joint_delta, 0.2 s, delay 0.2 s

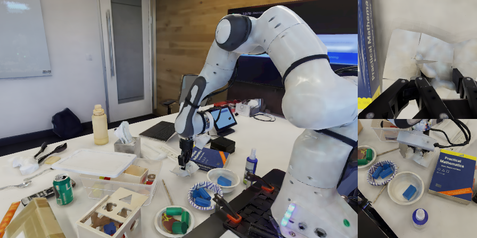R joints -17 50 5 -116 -9 164 -29, 543 -97 57, -3 2 -100, -39 92 3, 40. Camera -96 565 644, 68 -65 -34, -68 -73 3

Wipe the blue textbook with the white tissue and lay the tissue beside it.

R532529475505498546522460
